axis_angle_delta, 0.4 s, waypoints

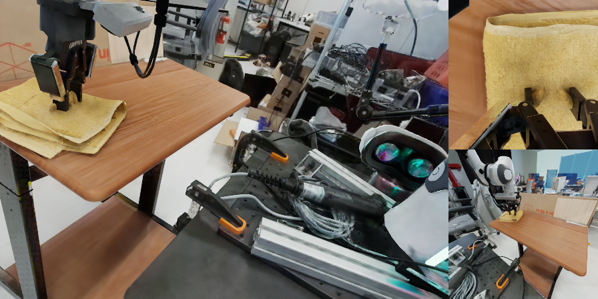R 606 174 28, 0 2 -100, -47 88 2, 42. Camera 216 439 272, 29 -81 -52, -83 -48 28

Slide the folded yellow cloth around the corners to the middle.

position: 2.5 -15.4 0.0; rotation: 0.02 0.03 -1.00 12.5; gripper: 0.2
